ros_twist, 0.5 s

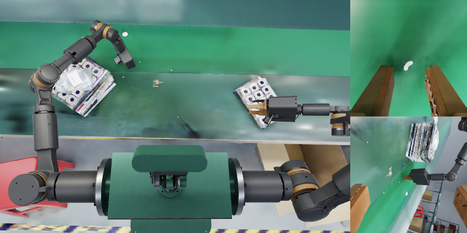R 279 -301 266, 14 92 -37, 5 37 93, 48. L 642 218 16, 20 -5 -98, 86 50 15, 18. Camera -45 -5 1122, 33 -1 -94, 0 -100 1

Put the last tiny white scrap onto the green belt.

right_twist: {linear: {x: 0.000, y: 0.000, z: 0.000}, angular: {x: 0.00, y: 0.00, z: 0.00}}
right_gripper: {position: 0.047}
left_twist: {linear: {x: 0.000, y: -0.003, z: 0.057}, angular: {x: 0.00, y: 0.00, z: 0.00}}
left_gripper: {position: 0.018}
